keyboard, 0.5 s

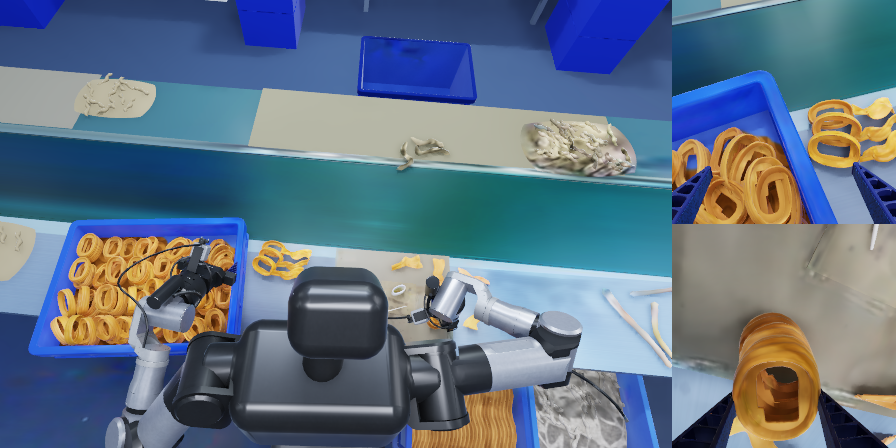R 372 1219 308, 13 99 3, -24 0 97, 59. L -332 1057 435, 21 58 78, 95 5 -30, 103. Camera 1275, 2 88 47, 100 -2 0

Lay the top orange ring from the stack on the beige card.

R> a88 r11 s14 e6 x13
